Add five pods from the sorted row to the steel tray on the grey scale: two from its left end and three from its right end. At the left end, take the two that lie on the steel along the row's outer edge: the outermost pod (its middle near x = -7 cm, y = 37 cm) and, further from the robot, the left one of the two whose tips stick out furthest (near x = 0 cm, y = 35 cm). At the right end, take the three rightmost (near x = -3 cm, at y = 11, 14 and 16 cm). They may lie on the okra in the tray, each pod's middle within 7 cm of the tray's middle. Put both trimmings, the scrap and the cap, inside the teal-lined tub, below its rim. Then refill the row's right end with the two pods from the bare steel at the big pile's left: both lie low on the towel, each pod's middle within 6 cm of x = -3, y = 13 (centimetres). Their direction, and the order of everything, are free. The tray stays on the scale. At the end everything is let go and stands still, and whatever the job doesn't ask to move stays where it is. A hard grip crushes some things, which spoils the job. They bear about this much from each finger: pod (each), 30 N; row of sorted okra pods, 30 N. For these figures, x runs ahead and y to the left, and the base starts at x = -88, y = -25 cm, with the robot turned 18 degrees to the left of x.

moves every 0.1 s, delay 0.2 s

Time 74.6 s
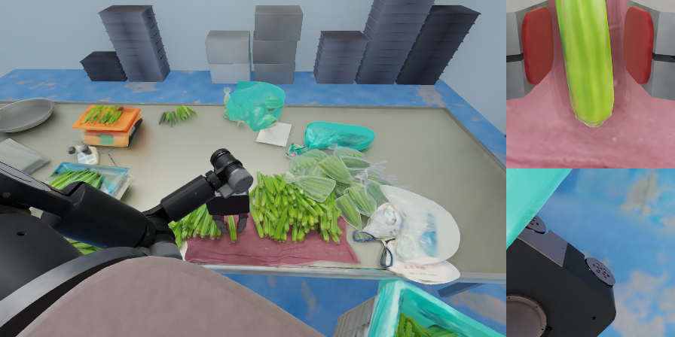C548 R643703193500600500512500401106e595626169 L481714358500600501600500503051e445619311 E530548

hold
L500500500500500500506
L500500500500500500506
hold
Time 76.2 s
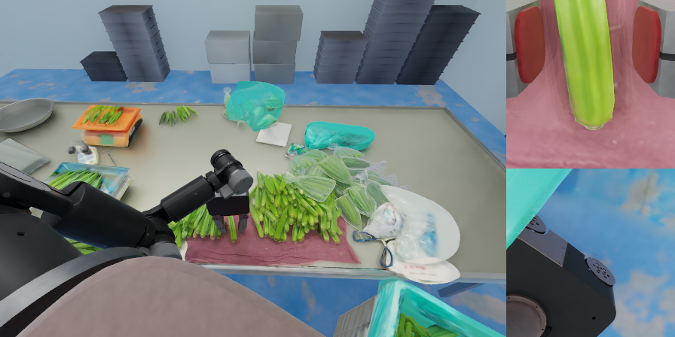C548 R643703193500600500512500401106e595626169 L481715358500600501600500503044e444619311 E530548

L500503500500500500508
L500503500
L500502500
L500502500500500500508
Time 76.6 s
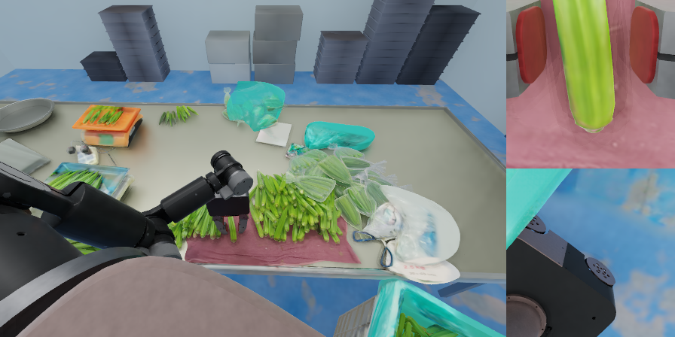C548 R643703193500600500512500401106e595626169 L481716358500600501600500502046e444619311 E530548

hold
L500502500
L500502500
L500502499500500500508
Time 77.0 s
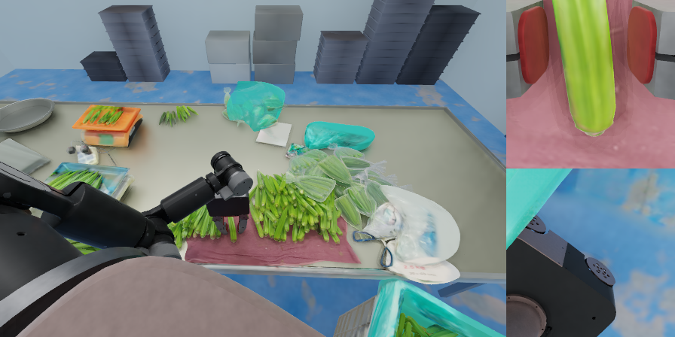C548 R643703193500600500512500401106e595626169 L481717358499600501600501502044e444619311 E530548

L500502499
L500502500e496500504
L500500500
hold
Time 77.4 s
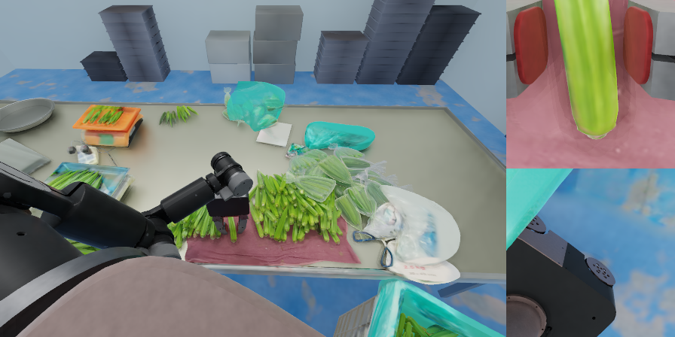C548 R643703193500600500512500401106e595626169 L481717358500600501600500502043e444619311 E530548

L497501496
L500498498
L500499499
L500500500500500500506
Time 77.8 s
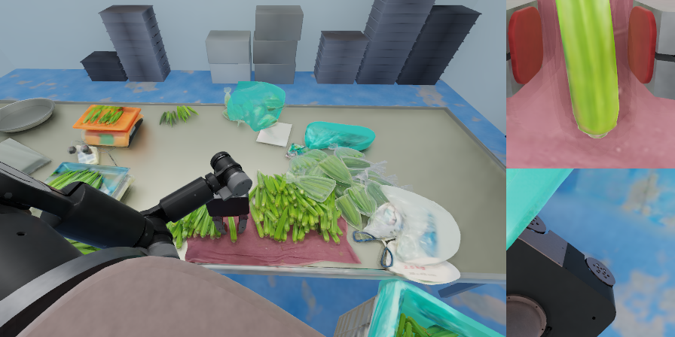C548 R643703193500600500512500401106e595626169 L481716358499600501600501502044e443619311 E530548

L500500500500500500507
hold
hold
L501500500500500500506
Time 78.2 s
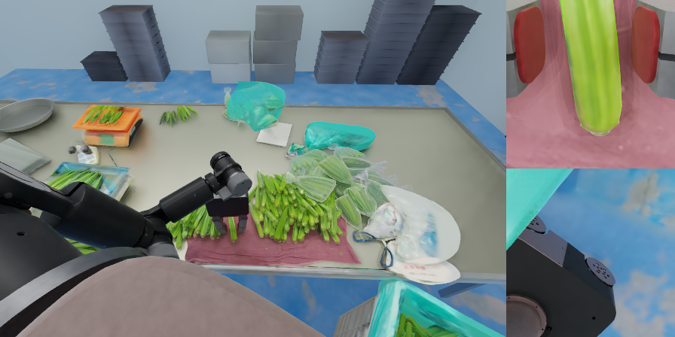C548 R643703193500600500512500401106e595626169 L481716358499600501600501502042e443619311 E530548

hold
L500500501500500500479
L501500501500500500483
L501501500
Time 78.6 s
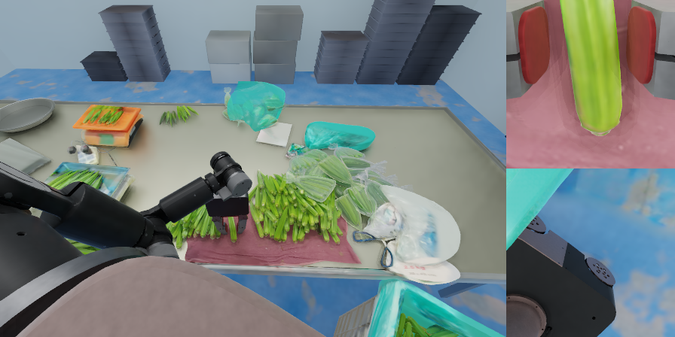C548 R643703193500600500512500401106e595626169 L480716358499600501600501502024e443619311 E530548

L501503500500500500505
L501504501500500500496
L500503500500500500493
L500503499500500500507
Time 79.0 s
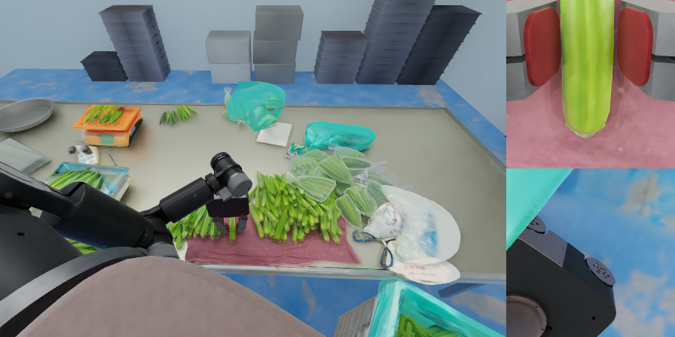C548 R643703193500600500512500401106e595626169 L481717358499600500600501502017e443619311 E530548

L501502500
hold
hold
hold
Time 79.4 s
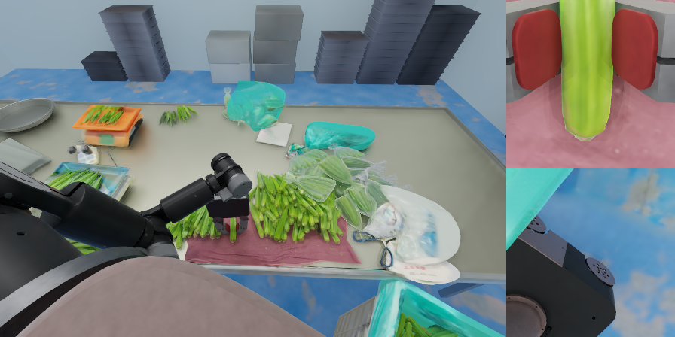C548 R643703193500600500512500401106e595626169 L481718358500600501600500502019e443619311 E530548

hold
L500494501
L500487500
L501480500
L501475501
L499472501500503499500
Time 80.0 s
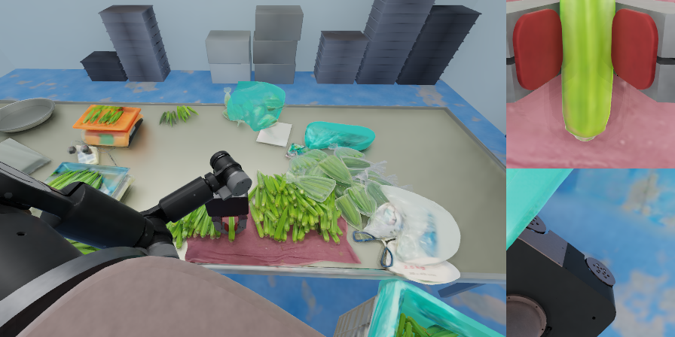C548 R643703193500600500512500401106e595626169 L479714357499600500600501503019e443619311 E530548

L498469502500506499500
L496472503500507500500
L495474504500508500500
L496481503500506500500
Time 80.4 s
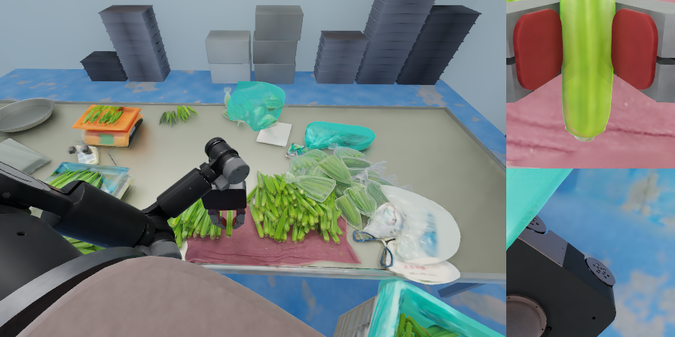C548 R643703193500600500512500401106e595626169 L479701357499600499600501496019e444618313 E530548

L498488502500504500500
L499494501
hold
hold
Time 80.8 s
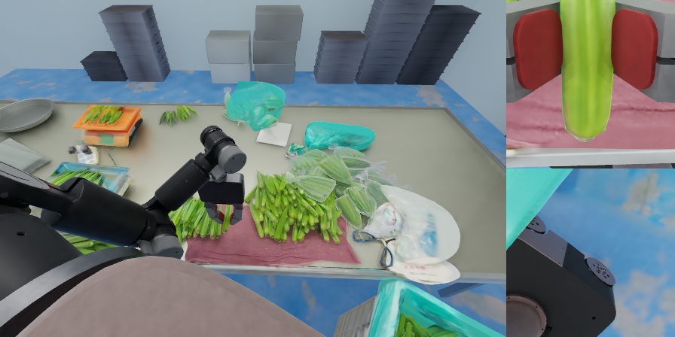C548 R643703193500600500512500401106e595626169 L477695358499600499599501489019e445617315 E530548

hold
L492499502
L483498504501501501500
L467495508501502503500
L453493510501502504500
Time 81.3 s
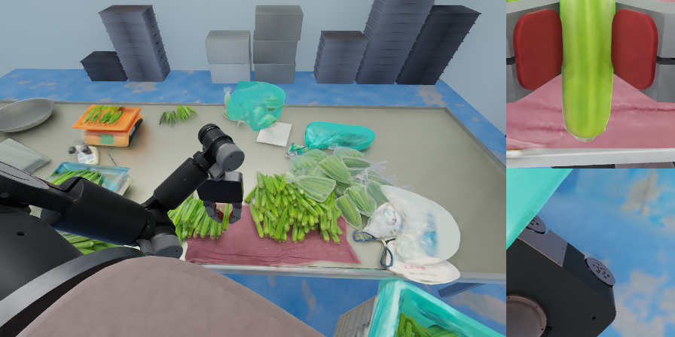C548 R643703193500600500512500401106e595626169 L475694359499600500599501488019e442617316 E530548

L443492513501502504500
L439491513501503505500
L437490514502502506500
L437491514502502505500
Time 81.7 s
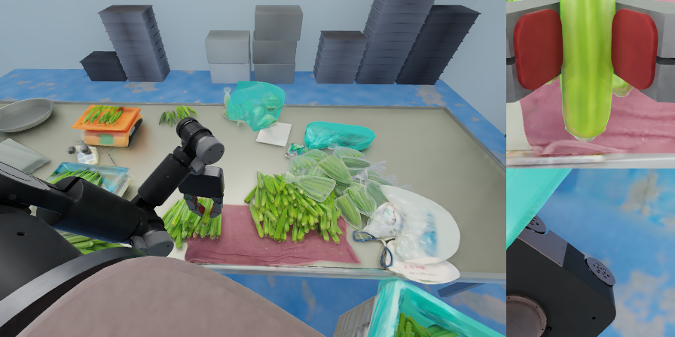C548 R643703193500600500512500401106e595626169 L451691365493600502598508483019e432618318 E530548

L436491514501503505500
L436490514501503505500
L438490514502502505500
L437490514502502505500
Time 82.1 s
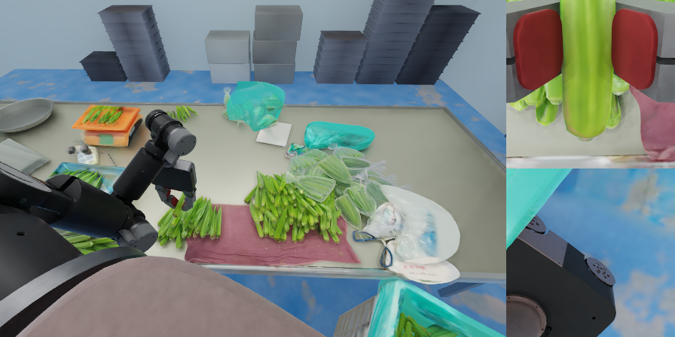C548 R643703193500600500512500401106e595626169 L425687371485599505597515479019e418618321 E530548

L436490514501502505500
L436490514501502506500
L436490513501503506500
L436491513501503505500
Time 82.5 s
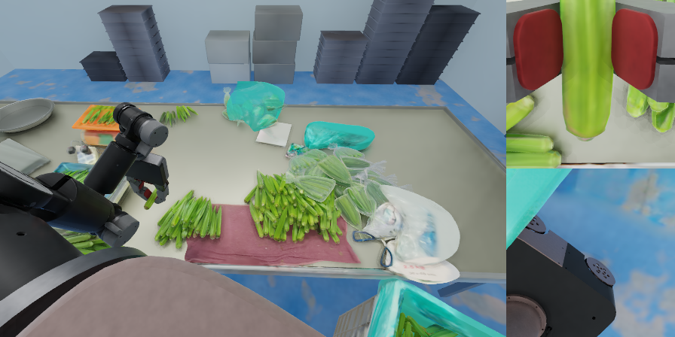C548 R643703193500600500512500401106e595626169 L398682377478597507594523475019e404614322 E530548

L437491513502502505500
L435490513502502505500
L435491512501502505500
L436492512501502505500
